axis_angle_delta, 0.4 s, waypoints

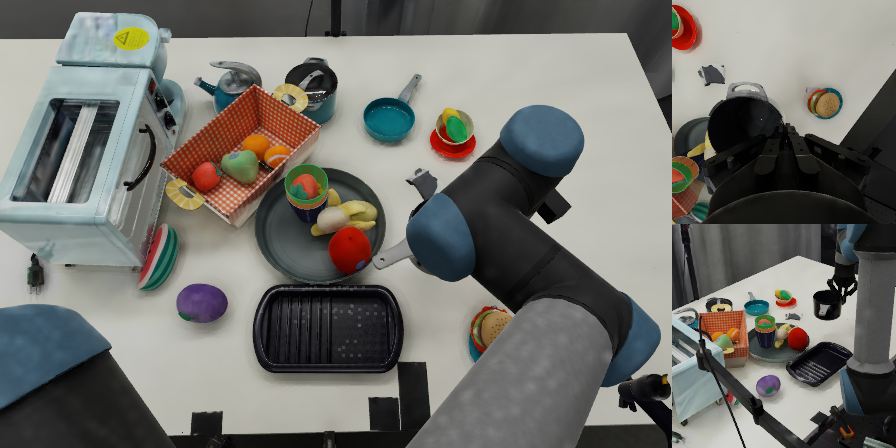R 473 -317 167, -1 0 -100, -87 -50 0, 4. Camera 197 -115 811, 46 0 -89, 0 -100 0

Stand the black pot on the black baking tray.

position: -11.3 13.9 -0.9; rotation: -0.61 -0.63 0.48 0.3; gripper: 0.0
